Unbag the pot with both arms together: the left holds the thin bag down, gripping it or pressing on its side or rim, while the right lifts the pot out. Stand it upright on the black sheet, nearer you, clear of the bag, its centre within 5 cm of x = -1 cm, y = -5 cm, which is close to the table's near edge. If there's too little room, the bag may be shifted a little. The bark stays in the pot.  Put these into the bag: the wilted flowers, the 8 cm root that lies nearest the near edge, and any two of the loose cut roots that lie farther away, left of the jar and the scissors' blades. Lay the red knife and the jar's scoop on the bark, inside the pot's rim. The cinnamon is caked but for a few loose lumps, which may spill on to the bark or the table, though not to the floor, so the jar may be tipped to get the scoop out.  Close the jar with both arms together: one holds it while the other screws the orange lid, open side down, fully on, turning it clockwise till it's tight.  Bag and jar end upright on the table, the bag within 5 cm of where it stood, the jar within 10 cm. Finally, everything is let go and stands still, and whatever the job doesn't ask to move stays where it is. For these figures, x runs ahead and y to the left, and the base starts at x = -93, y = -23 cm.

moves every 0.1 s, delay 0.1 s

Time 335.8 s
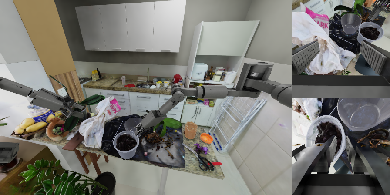C528 R495613358446582517574537556019e611536344 L419586366561571537551501414079e349591308 E500528

R499467501
R499491502
hold
hold
hold
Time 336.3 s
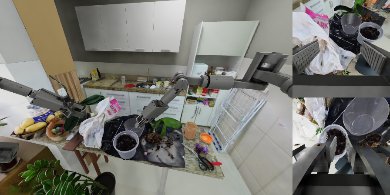C528 R494603358445582517573538556019e612530343 L419586366561571537551501414079e349591308 E500528

R526528490497502491500e501500500
R587583470493507471500e503502500
R639607456492510457500e504504500
R588560472496505474500e503503500
R553527485498503485500e501501500
R530513493499503491500e500500500
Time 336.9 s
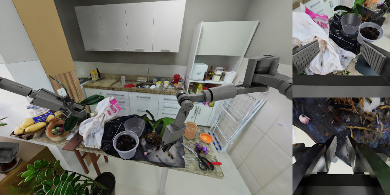C528 R536637345489599513589504545019e614531343 L419586366561571537551501414079e349591308 E500528

R511505497500501497500
hold
hold
hold
R497506506e498505501
R493517518e494514503
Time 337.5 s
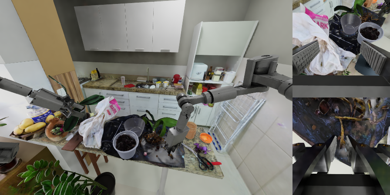C528 R541640345494599513590499544019e613532343 L419586366561571537551501414079e349591308 E500528

R493520521e494516503
R497511510e497509501
R499502501
hold
hold
